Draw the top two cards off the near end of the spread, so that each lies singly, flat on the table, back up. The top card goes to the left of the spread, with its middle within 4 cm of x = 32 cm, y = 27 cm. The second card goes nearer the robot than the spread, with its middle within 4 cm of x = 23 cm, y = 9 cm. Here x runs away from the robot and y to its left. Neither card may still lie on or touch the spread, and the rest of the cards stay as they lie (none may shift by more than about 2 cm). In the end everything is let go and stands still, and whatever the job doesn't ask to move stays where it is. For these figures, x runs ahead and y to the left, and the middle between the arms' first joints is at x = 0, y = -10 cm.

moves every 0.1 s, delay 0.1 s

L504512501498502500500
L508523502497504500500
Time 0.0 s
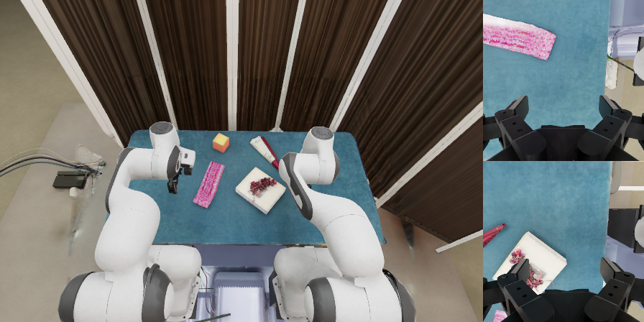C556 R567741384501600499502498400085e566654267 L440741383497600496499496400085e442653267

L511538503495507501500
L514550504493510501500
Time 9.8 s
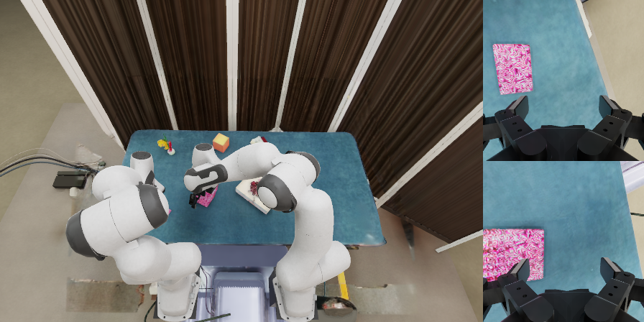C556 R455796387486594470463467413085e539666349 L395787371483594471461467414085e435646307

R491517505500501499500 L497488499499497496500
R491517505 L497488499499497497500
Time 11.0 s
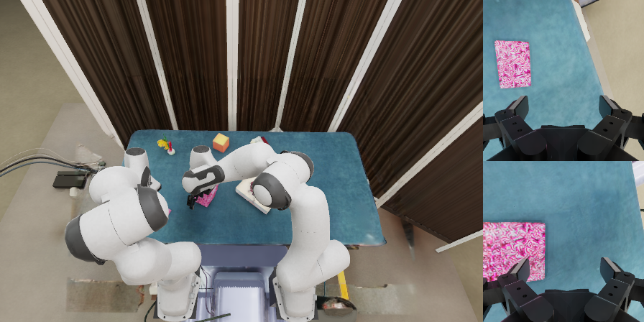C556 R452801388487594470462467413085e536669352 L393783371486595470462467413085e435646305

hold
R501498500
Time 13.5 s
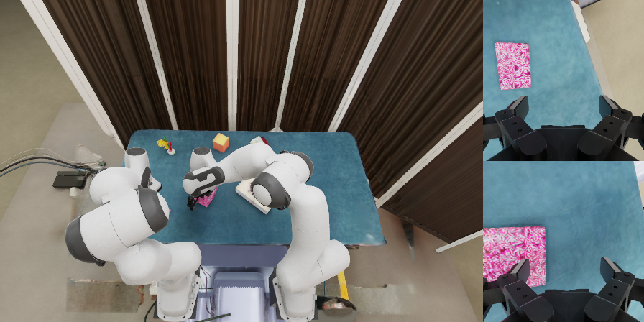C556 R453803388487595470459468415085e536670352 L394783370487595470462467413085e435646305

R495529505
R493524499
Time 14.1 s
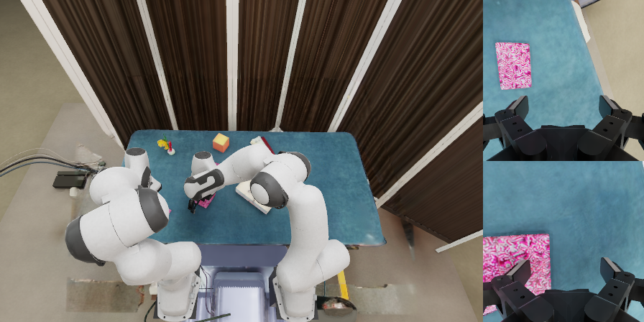C556 R453808385487595471458468415085e535672354 L394783371486595471462468413085e435646305

R494514465
R496510465
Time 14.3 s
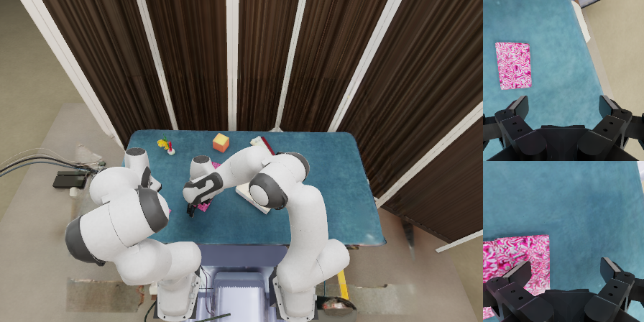C556 R451810380487595471458468415085e534672353 L394783371487595471462468413085e435646305

R497505466
R497500466
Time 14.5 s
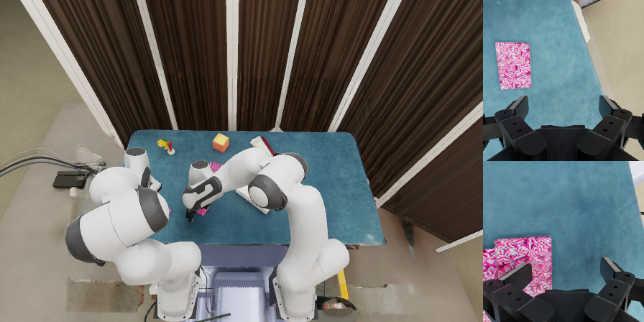C556 R451812375487595470459468415085e533671352 L394783371487595471462468413085e435646305

R497497466
R497497465
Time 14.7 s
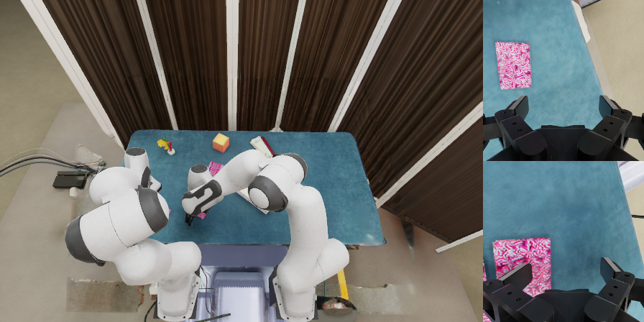C556 R451812370488595471459468415085e532670351 L394783371487595471462468413085e435646305

R497499464
R497501464
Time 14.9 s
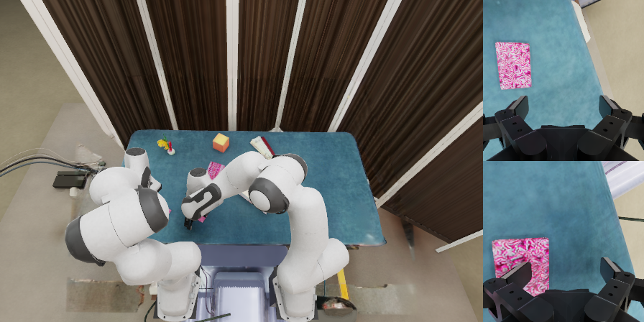C556 R450811366488595471459468414085e532669349 L394783371487595471462468413085e435646305

R497502464
R497503464
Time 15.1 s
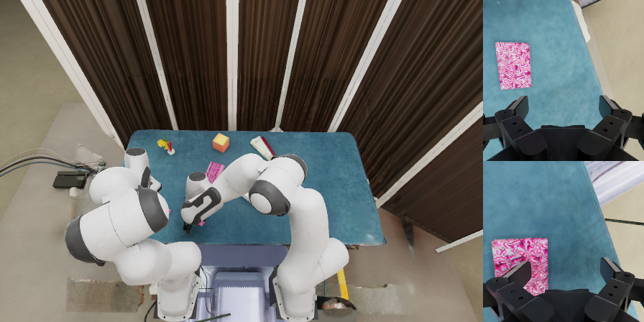C556 R450810361488595471459469414085e532667347 L394783371487595471462468413085e435646305

R497503464
R497503465
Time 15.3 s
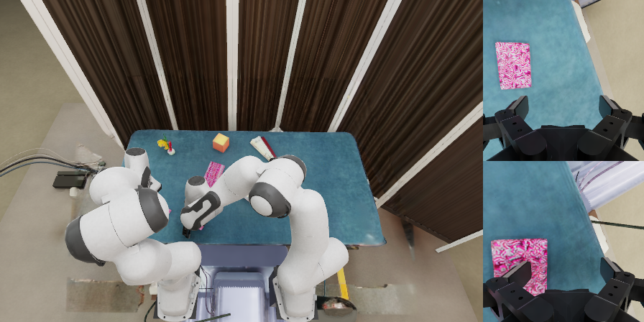C556 R450810356488595471459468414085e531667345 L394783371487595471462468413085e435646305

R497503467
R497503472
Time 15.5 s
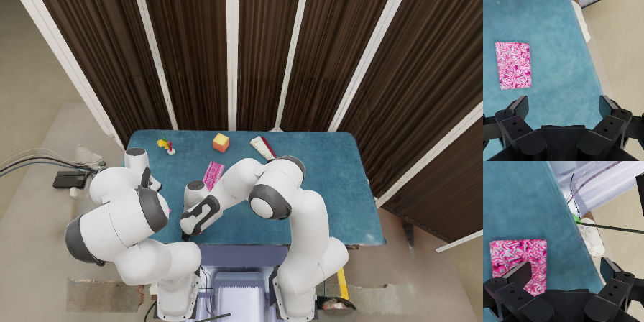C556 R450811351488595471459468414085e531666343 L394783371487595471462468413085e435646305

R497503477
R498494486
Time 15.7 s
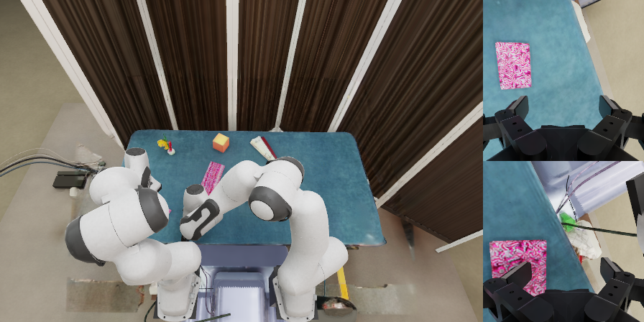C556 R450811346488595471459468414085e530665342 L394783371487595471462468413085e435646305

R498484492
R498466497
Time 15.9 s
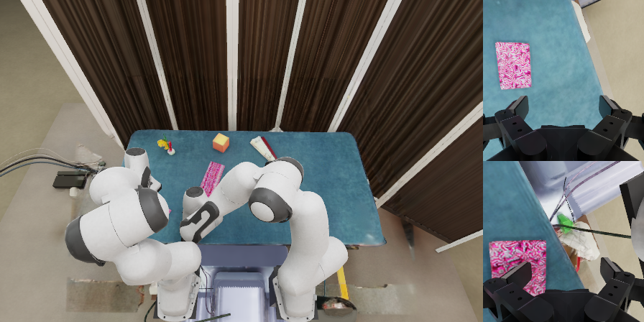C556 R449810344488595471459468414085e530665341 L394783371487595471462468413085e435646305

R498469498
R500476499
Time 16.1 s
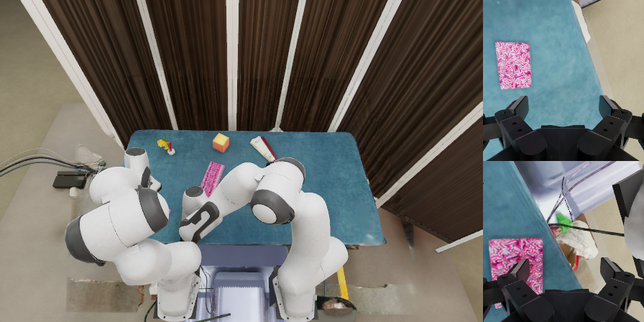C556 R449807344487595471459468414085e531663339 L394783371487595471462468413085e435646305

R501486500
R502495499
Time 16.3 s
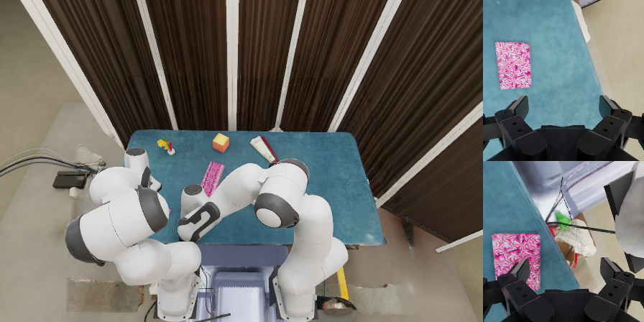C556 R449803344487595472459469414085e533661336 L394783371487595471462468413085e435646305

R500500498498502501500
R499500498497502501500
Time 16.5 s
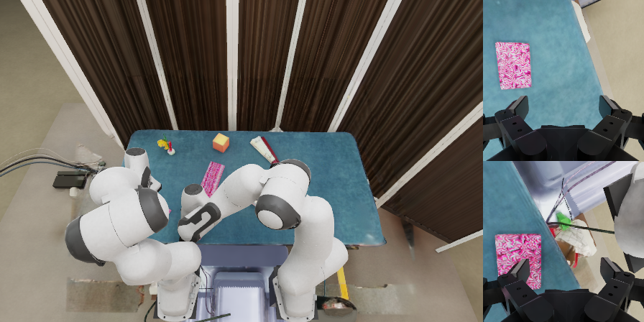C556 R449802344487595473459470414085e534660335 L394783371487595471462468413085e435646305

R498500499
R498499500
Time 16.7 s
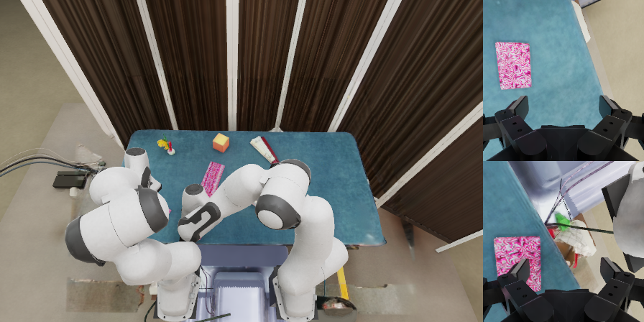C556 R450802344487595472457469415085e534660335 L394783371487595471462468413085e435646305

R498500500
hold
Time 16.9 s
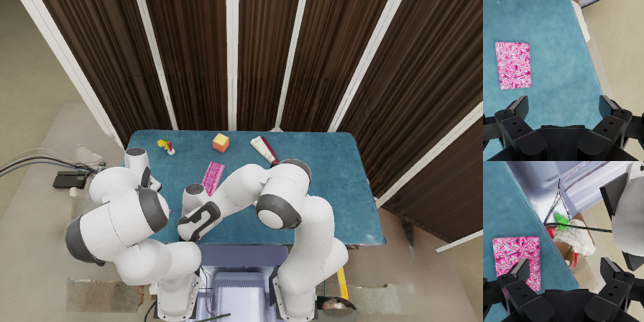C556 R449802344486595471457468416085e534660335 L394783371486595471462468413085e435646305

hold
hold
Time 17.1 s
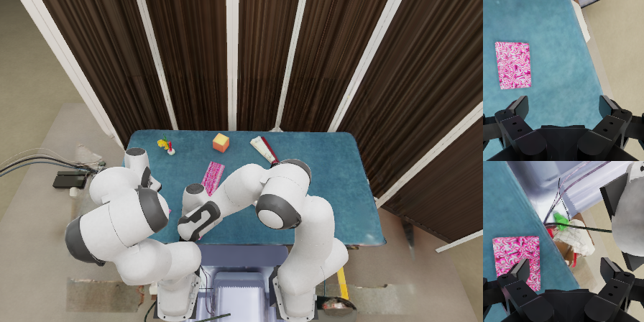C556 R449802344486595471457468416085e534660336 L394783371486595471462468413085e435646305

hold
R498501501
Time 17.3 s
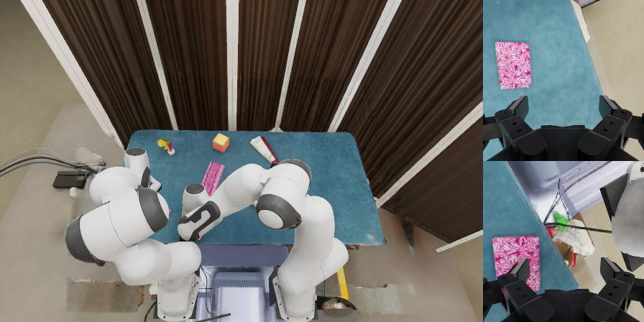C556 R449802344486595471458468415085e534660336 L394783371486595471462468413085e435646305

R498501501
R498501501
R498501501
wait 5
R502481507
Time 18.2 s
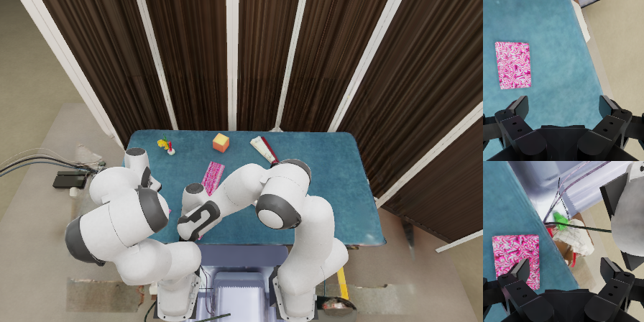C556 R449802344486595471458467415085e534660336 L394783371486595471462468413085e435646305

R505461514
R512444527
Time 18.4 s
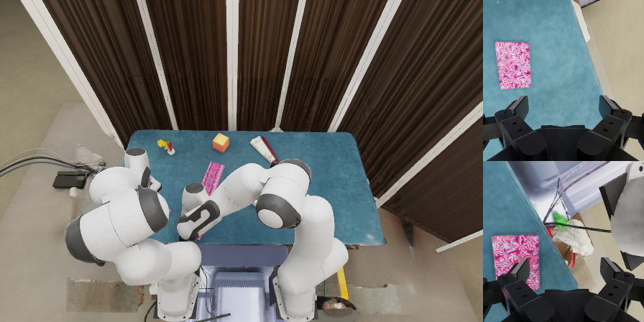C556 R449801344486594470458466416085e535660336 L394783371486595471462468413085e435646305

R521432537
R521446529504500500500
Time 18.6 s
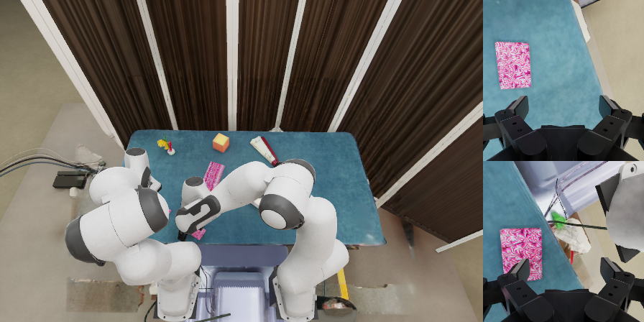C556 R449795348485593468458464416085e537658334 L394783371486595471462468413085e435646305

R518464516504500500500
R513483501504500499500
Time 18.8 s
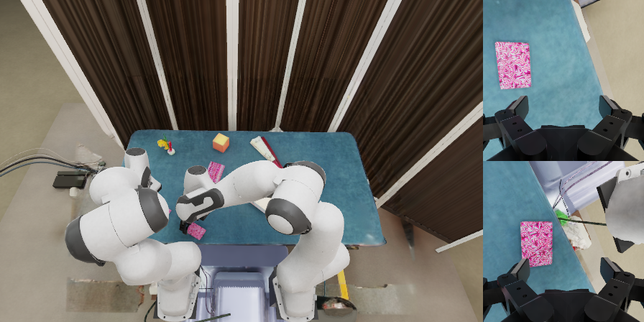C556 R451786355485594468458465416085e541654330 L394783371486595471462468413085e435646305

R509495493
R509500492
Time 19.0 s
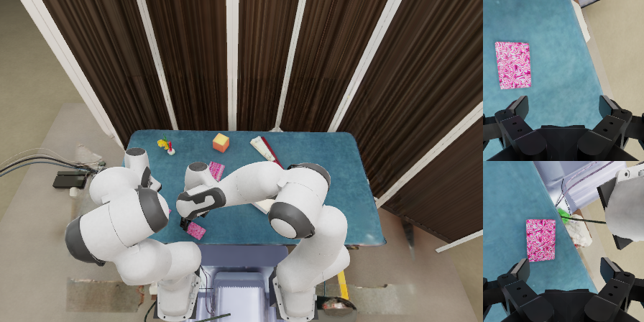C556 R452784356484594469459466416085e543653328 L394783371486595471462468413085e435646305

R509500494
R508498497
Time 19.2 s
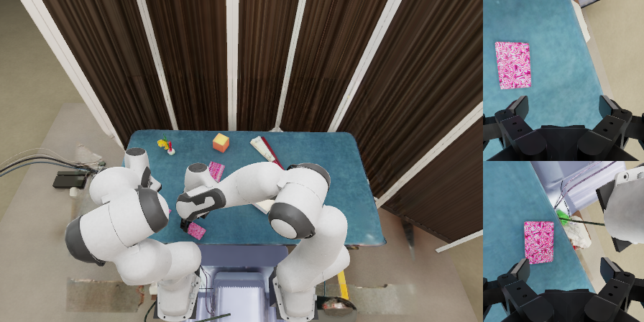C556 R452784354485594469459465416085e543653327 L394783371486595471462468413085e435646305

R505496499
R503496501
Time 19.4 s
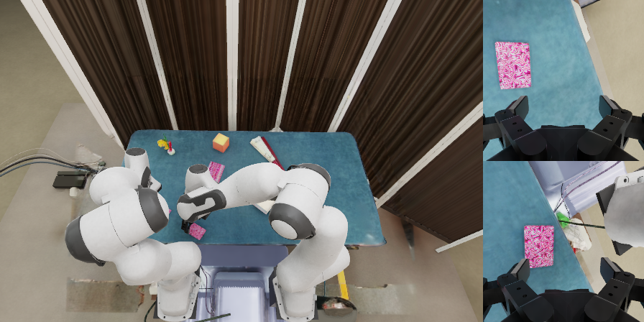C556 R453785354486594469459466415085e543653327 L394783371486595471462468413085e435646305

R500497501
hold
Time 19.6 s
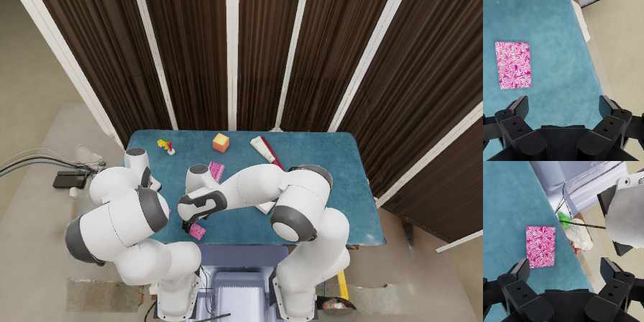C556 R454784354486595471459467415085e544652325 L394783371486595471462468413085e435646305

R498501500
R498502499
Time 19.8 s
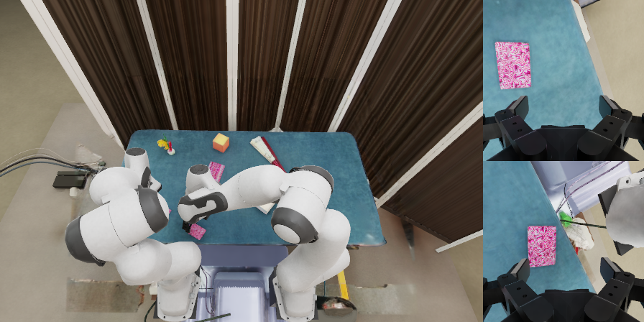C556 R454783354486595472459468415085e544652324 L394783371486595471462468413085e435646305

R498502499
R498502500
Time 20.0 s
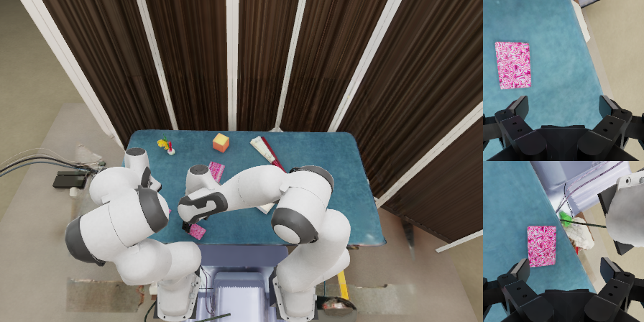C556 R454783354486595472458468415085e544652324 L394783371486595471462468413085e435646305

R498502500
R498501500
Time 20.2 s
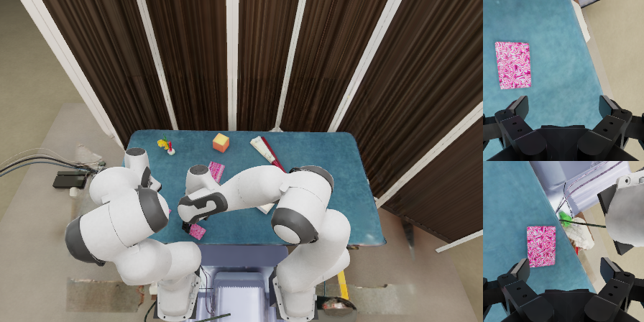C556 R454783354486595472458468415085e544652324 L394783371486595471462468413085e435646305

R498501501
R498501501
R498501501
R498501501
R498501501
R498501501
R498501501
R498501501
R498501501
hold
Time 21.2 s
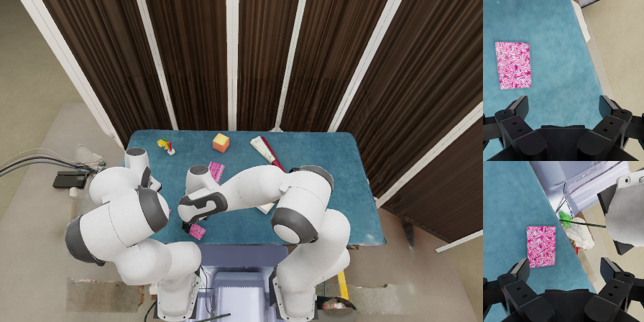C556 R454783354486595472458468415085e544652324 L394783371486595471462468413085e435646305

hold
hold
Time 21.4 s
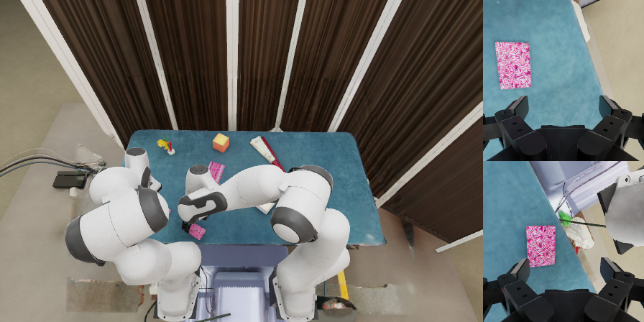C556 R454784354486595471458468415085e544652325 L394783371486595471462468413085e435646305

hold
hold
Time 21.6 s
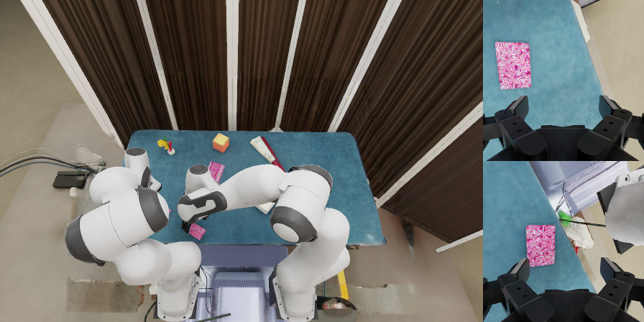C556 R454784354485595471458468415085e543652325 L394783371486595471462468413085e435646305

hold
hold
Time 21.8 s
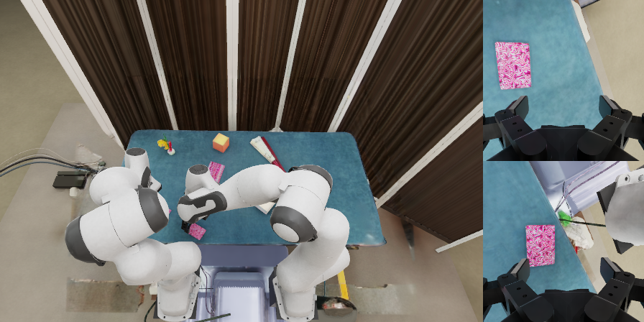C556 R454784354485595471458468415085e543652325 L394783371486595471462468413085e435646305

hold
hold
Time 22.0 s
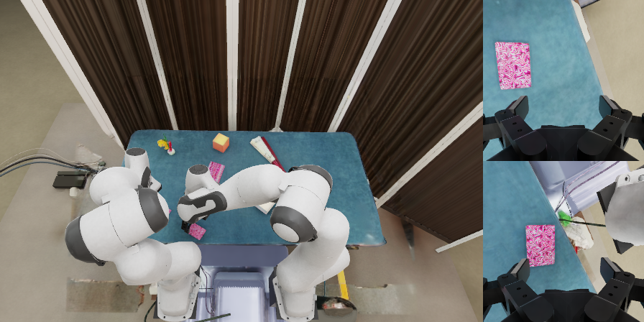C556 R454784354485595471458468415085e543652325 L394783371486595471462468413085e435646305

done
